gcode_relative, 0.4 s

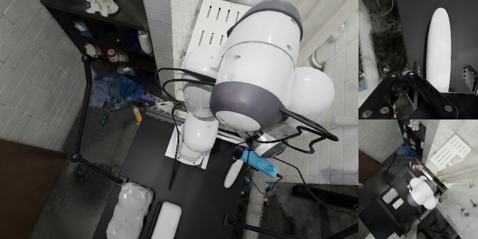R -79 -243 501, -45 13 -88, 24 97 2, 63. Camera -220 14 1390, 29 9 -95, 31 -95 0

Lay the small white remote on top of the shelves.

G91 G1 X0.2 Y0.3 Z-24.3 A0.0 B-0.2 C-0.1 S63.1
